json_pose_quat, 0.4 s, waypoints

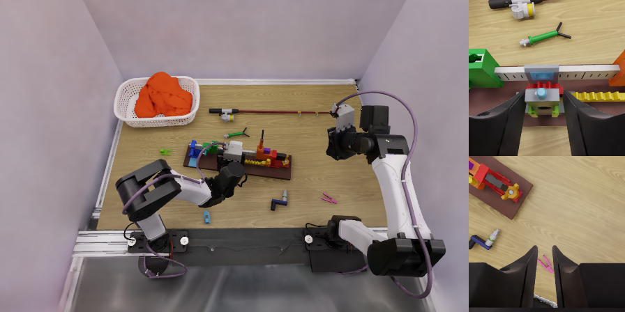R 248 -280 210, 58 27 -77, 43 -91 0, 18. L 295 46 81, 95 -15 -26, -16 -99 -2, 45. Camera -183 49 938, 49 -1 -87, -1 -100 1
{"right": {"position": [0.248, -0.280, 0.210], "rotation": [0.073, -0.917, -0.205, -0.334], "gripper": 0.018}, "left": {"position": [0.295, 0.046, 0.081], "rotation": [0.038, 0.791, -0.070, 0.606], "gripper": 0.045}}

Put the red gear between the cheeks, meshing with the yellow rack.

{"right": {"position": [0.248, -0.280, 0.211]}, "left": {"position": [0.294, 0.047, 0.077], "rotation": [0.033, 0.795, -0.073, 0.602], "gripper": 0.005}}
